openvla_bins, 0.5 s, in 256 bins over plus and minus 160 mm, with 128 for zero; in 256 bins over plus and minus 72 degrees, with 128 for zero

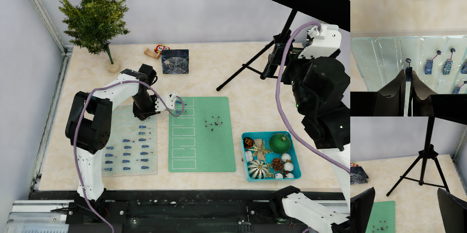R 295 -153 689, 8 -81 58, 100 8 -2, 86. L -124 2 1066, 22 48 85, 4 86 -50, 9. Camera 959, -2 -49 -87

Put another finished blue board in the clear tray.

128 128 128 128 128 128 255 128 132 132 128 128 127 10
